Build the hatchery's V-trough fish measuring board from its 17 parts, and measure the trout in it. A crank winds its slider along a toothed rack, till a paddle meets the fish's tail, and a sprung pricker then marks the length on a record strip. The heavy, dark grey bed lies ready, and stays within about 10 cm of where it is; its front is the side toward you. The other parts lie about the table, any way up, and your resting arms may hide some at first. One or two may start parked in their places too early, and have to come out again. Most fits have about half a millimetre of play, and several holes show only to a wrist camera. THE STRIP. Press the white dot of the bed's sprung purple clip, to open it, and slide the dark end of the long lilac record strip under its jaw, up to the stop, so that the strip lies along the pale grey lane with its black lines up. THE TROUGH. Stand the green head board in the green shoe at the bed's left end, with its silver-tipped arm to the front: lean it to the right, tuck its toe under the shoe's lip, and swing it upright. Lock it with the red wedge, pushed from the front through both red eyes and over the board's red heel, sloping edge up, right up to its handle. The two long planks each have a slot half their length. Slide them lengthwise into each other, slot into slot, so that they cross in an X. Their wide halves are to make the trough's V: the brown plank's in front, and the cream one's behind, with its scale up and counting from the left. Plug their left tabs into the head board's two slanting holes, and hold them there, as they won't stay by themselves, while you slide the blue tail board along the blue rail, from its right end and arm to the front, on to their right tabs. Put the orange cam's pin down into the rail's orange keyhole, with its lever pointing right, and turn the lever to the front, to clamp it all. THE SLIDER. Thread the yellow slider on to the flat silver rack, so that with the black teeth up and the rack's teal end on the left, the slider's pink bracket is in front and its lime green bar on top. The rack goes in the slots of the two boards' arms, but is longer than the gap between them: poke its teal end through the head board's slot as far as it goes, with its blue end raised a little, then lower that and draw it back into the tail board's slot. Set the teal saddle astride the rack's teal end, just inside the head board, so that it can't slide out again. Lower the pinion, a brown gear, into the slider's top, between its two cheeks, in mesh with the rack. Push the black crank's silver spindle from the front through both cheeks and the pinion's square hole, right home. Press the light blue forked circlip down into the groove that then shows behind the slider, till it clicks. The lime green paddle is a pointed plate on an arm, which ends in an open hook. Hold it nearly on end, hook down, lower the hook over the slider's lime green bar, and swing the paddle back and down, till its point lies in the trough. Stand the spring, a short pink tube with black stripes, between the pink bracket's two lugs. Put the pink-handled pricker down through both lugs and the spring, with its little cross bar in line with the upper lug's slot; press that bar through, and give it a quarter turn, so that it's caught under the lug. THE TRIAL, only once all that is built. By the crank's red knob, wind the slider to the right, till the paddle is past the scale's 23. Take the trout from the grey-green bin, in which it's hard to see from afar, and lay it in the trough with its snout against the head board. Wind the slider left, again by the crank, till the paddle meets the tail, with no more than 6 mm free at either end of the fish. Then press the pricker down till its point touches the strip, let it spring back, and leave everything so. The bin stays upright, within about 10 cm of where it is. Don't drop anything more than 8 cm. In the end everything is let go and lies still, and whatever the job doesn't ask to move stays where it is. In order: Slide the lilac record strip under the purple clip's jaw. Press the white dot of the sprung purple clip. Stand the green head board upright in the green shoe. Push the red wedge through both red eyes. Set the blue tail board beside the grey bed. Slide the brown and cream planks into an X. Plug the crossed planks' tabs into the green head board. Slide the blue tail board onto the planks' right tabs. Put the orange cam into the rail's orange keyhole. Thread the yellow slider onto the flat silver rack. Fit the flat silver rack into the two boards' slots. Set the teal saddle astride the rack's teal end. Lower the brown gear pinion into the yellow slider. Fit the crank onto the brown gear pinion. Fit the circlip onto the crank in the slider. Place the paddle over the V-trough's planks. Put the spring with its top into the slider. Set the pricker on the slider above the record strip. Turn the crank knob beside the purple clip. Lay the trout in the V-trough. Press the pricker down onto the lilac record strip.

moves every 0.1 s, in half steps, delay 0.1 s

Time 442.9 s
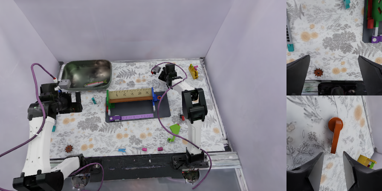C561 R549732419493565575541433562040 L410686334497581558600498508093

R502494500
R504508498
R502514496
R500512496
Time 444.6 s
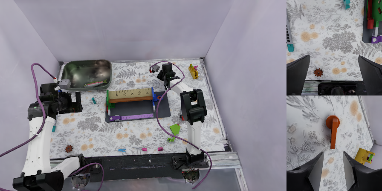C561 R547730417501564577547432556040 L410686334497581558600498508093

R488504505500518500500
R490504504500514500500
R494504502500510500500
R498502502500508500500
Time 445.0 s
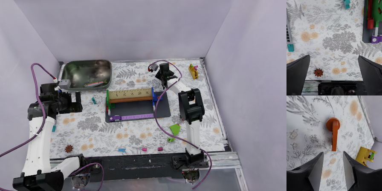C561 R546730418506564577550432553040 L410686334497581558600498508093

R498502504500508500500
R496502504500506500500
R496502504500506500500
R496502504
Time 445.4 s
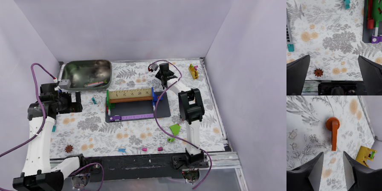C561 R546730418507564577551432552040 L410686334497581558600498508093

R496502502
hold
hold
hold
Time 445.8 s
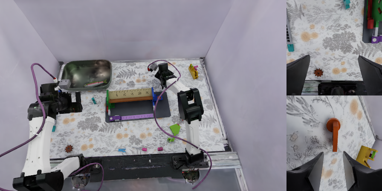C561 R545731418508564576552432552040 L410686334497581558600498508093

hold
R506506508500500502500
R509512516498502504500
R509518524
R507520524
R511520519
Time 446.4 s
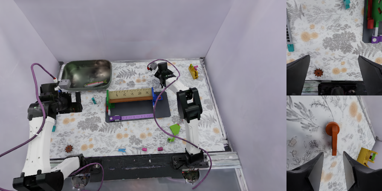C561 R545732421508564576553432551040 L410686334497581558600498508093

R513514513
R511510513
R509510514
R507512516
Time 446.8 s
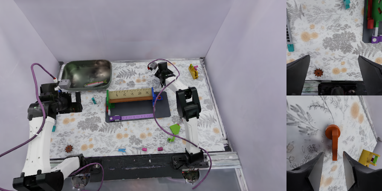C561 R545734423509564576553432551040 L410686334497581558600498508093

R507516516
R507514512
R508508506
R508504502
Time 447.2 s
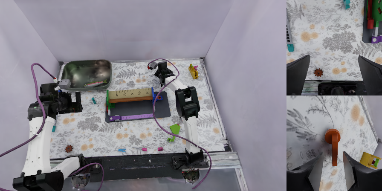C561 R545736425509564576553432551040 L410686334497581558600498508093

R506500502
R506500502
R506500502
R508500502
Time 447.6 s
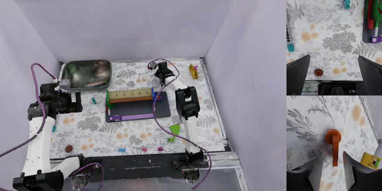C561 R546736425509565576553433551040 L410686334497581558600498508093

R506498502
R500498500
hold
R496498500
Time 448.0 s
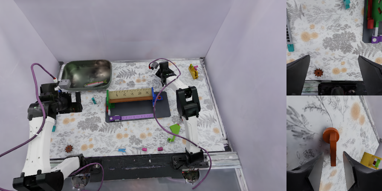C561 R547736425508565575554433551040 L410686334497581558600498508093

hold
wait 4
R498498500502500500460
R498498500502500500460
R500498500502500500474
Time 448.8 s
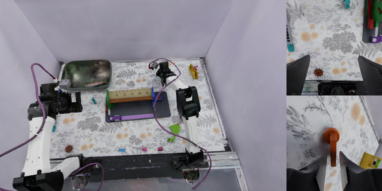C561 R547736425508565575554433552018 L410686334497581558600498508093

R500498500500500500491
R500498500500500500491
R500500500500500500491
R500488496
R502478494496500500491
R500456496498500500491
R500436498500500500491
R500436500
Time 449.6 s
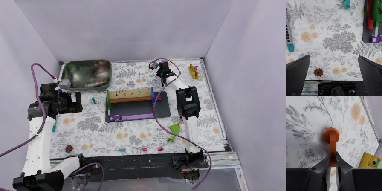C561 R547736425508566575554434552010 L410686334497581558600498508093

R500438502
R498442506508500502491
R498446506508500502491
R498450508508500502491
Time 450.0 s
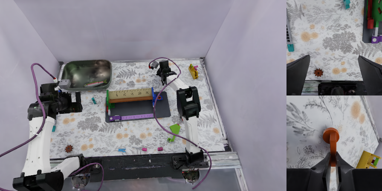C561 R547735424508567573553435554010 L410686334497581558600498508093

R498450508508500502491
R498454508508500502491
R498462508506500502491
R500480504
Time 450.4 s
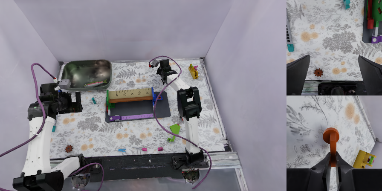C561 R547729425508565575554434552010 L410686334497581558600498508093

hold
R502516496
R500518496
R500516498
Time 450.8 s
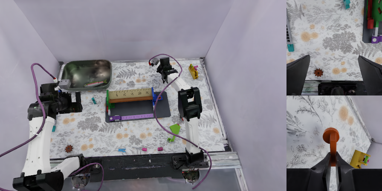C561 R547726426507564576554433551010 L410686334497581558600498508093

R500514498
R500514498
R500514498
R500514498
R500512498
R500512498
R491512480486490495491
R482512461474480491491
R476510445464470488491
R475498437460464488491
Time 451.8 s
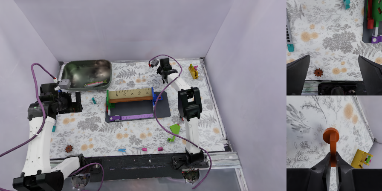C561 R546729423506569572551436557010 L410686334497581558600498508093

R471482433462460492491
R471472429462458494491
R472464421464458496491
R472458419464458496491
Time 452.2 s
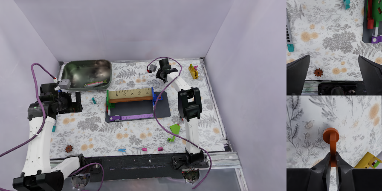C561 R544732413499583556537448577010 L410686334497581558600498508093

R470456413464458498491
R470458409464456500491
R472462401462456504491
R475464395460456506491
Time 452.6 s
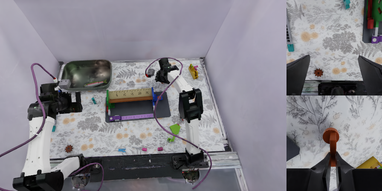C561 R541730402491591540522463590010 L410686334497581558600498508093

R475464393460458508491
R475464397464460508491
R478466413472468509491
R480468421476472509491
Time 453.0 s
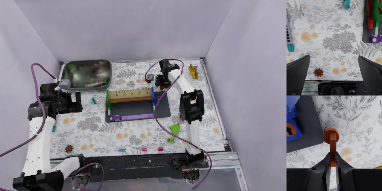C561 R539728390484596521506480598010 L410686334497581558600498508093

R481472429478476509491
R483476431478478509491
R485480435480480509491
R488482447484486507491
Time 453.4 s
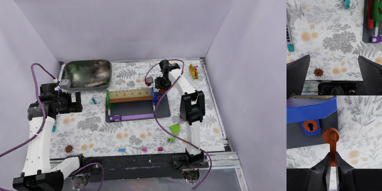C561 R537726383479597511497488599010 L410686334497581558600498508093

R490484454488488505491
R492490458488490505491
R492496456488490505491
R494502454486492505491
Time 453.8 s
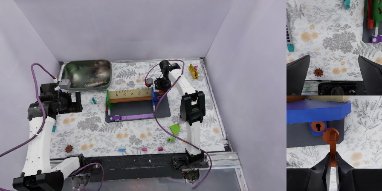C561 R536725381477597507494491599010 L410686334497581558600498508093

R494504452486492505491
R494500458488492503491
R494494462490494504491
R493492468492494504491
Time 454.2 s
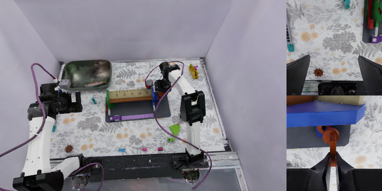C561 R536727378477597504492494599010 L410686334497581558600498508093

R495492468492496504491
R495492470492496504491
R495492470492496504491
R495492474494496504491
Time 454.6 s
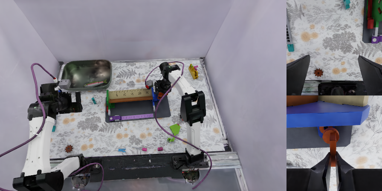C561 R536727377476597503491495599010 L410686334497581558600498508093

R497492480496496502491
R499496488
R500498496
hold
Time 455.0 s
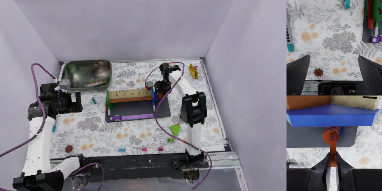C561 R535726374475597501489497599010 L410686334497581558600498508093

hold
R500504502
R500504502
R500504502
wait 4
R500506502
R500508504500504498491
R498512504
R498516504
R498520504
R500520506
R502520508
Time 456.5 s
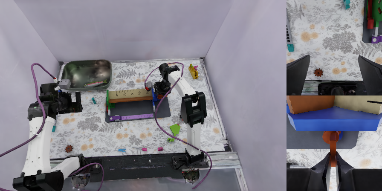C561 R535726373475597499488498599010 L410686334497581558600498508093

R502520508
R502518510
R502516510
R502516510
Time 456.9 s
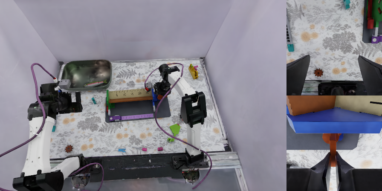C561 R535727373475597500489498599010 L410686334497581558600498508093

R502516510
R502516510
R502516510
R502516510
R502516510
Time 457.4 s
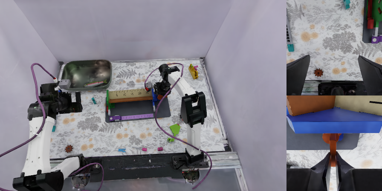C561 R535727373475597500490498599010 L410686334497581558600498508093

R502516510
R502516510
R502516510
R502516510
R502516510
R502512508500500498491
R504510506
R504508508
R504504508
R503506512
R505506514
R507508516502500498491
R507510518
R503514516
R501518512
R501518512
R501518512
R503518512
R503518512
R503518514
R503518514
R503516512
R501516512
R501516512
R501516512
R501516512
R501516512
R499516512
R501516512
R501516512
R501516512
R502514508
R504510506500500498491
R506508508
R506504510
R505506512
R505506514
R505508516502500500491
R505510516
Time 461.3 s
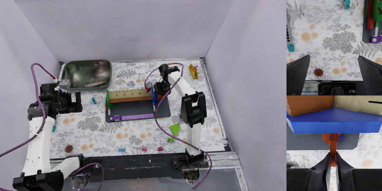C561 R535727373475597500490498599010 L410686334497581558600498508093

R503514512
R502518510
R502518510
R502518510
R502518510
R502518510
R502518510
R502518510
R502518510
R502518510
R502518510
R502518510
R502518510
R502518510
R502518510
R504516508500498498491
R504512504
R502508506
R502506506
R504506510
R507508512502500498491
R507508514
R507510516
R505514514
R504518510
R504518510
R504518510
R504518510
R504518510
R504518510
R504518510
R504518510
R504518510
R504518510
R504518510
R504518510
R504518510
R504518510
R504512506
R506506504500498498491
R506498506
R504490508
R504490508
R504490508
R506488504
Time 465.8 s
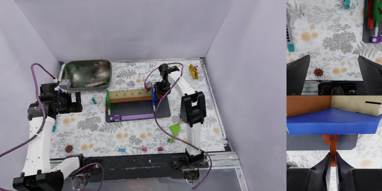C561 R535728374475597500490498599010 L410686334497581558600498508093

R504480502
R504472502
R504472502
R504474500
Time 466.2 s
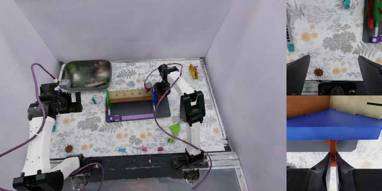C561 R535729375476597499490498599010 L410686334497581558600498508093

R504478500
R504484500
R502488500
R502490498
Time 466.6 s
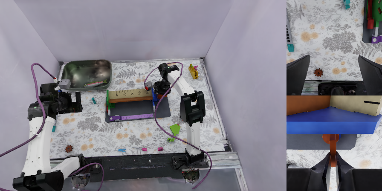C561 R535727375476597499489498599010 L410686334497581558600498508093

R500492496
R500494496
R500494498
R500494498
R500494498
R500494498
R500496498
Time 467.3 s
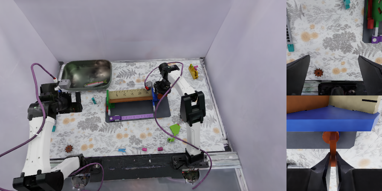C561 R535727375476597500489497599010 L410686334497581558600498508093

hold
R500504498
R500506498
R500506498
R498508496
R496510496500500500491
R496510494
R498510494
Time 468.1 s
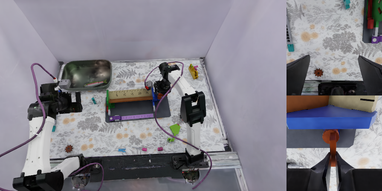C561 R535726375476597500489497599010 L410686334497581558600498508093

R496506498
R496502502
R496502502
R496502502
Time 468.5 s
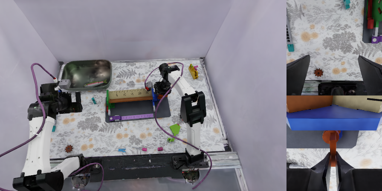C561 R535727374476597499489498599010 L410686334497581558600498508093

R496502504
R496502504
hold
hold
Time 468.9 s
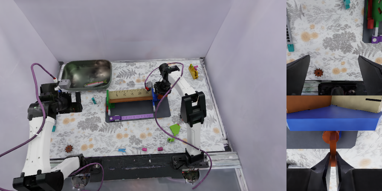C561 R535727374476597500489497599010 L410686334497581558600498508093

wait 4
R500504500
R500508500
R500510500
R500510498
R500510498
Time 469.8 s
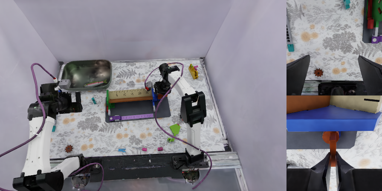C561 R535727375475597501489496599010 L410686334497581558600498508093

R500508500
R500506500
R500506500
R500506500
R500506500
R500504500
hold
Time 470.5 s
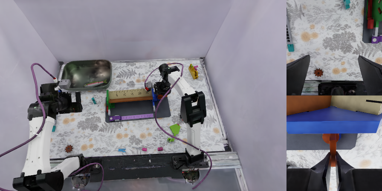C561 R535728374475597500489497599010 L410686334497581558600498508093

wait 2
R502504502
R502508504
R500512504
R500514504
R500520502
R500524502
R500522500
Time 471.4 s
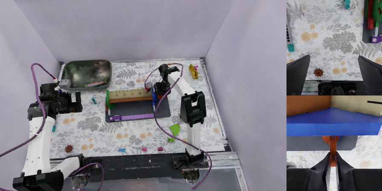C561 R535729374475597501489497599010 L410686334497581558600498508093

R500516502
R500510502
R500508502
R500506502
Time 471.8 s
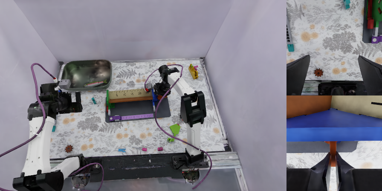C561 R535730374475597501489496599010 L410686334497581558600498508093

R500506502
R500506502
R500506502
R500506500
R500506500
R500506500
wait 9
R500502500500510500491
R500502502500518500491
R500502500500526500491
R500502498500530500491
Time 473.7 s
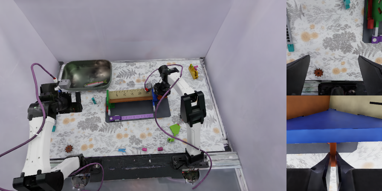C561 R535731374475597501493497600010 L410686334497581558600498508093

R502502498502532500491
R502502498502534500491
R502502498502534500491
R500502496502534500491
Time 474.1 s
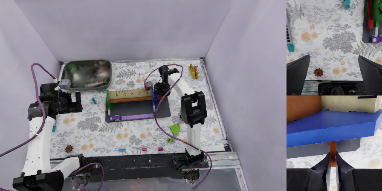C561 R535731374475597504506498600010 L410686334497581558600498508093

R500502496502534500491
R500502496502536498491
R500502496502536498491
R500502496502536498491
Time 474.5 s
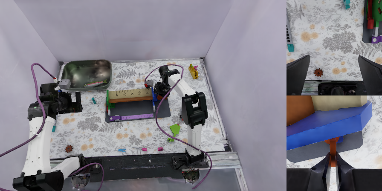C561 R534731373476597507521498598010 L410686334497581558600498508093

R500502496502534498491
R500502496502534498491
R500502496502534498491
R500502496502536498491
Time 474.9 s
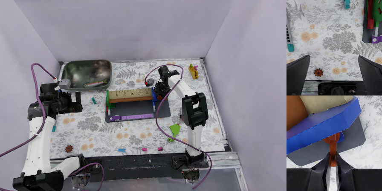C561 R534731373477597510535498593010 L410686334497581558600498508093

R500502496502536498491
R500502496502536498491
R500502496502536498491
R500502496502536498491
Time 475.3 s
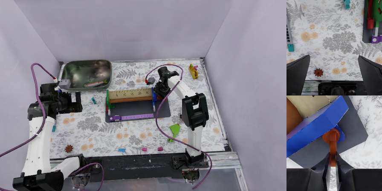C561 R533731372479597514549498587010 L410686334497581558600498508093

R500502496502536498491
R500502496502536498491
R500502496502536498491
R500502496502536498491
